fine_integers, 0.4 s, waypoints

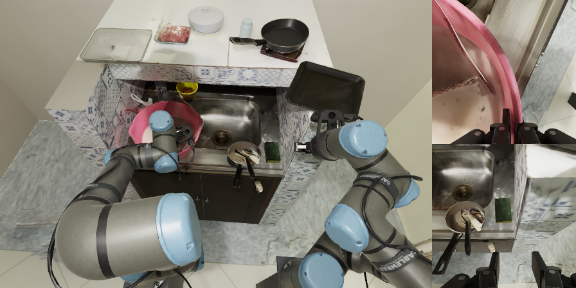R 343 -241 366, 50 1 -87, 3 -100 1, 40. L 444 242 116, 19 -2 -98, -90 -40 -17, 8. Camera -106 32 1018, 57 3 -82, 7 -100 1
34335,-24064,36595,-30314,-449,-8147,4007,44380,24154,11561,-25460,16643,-2667,773

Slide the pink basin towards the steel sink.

34605,-16797,31048,-30062,-959,-8393,4016,50769,14841,11618,-28349,9929,-2284,13
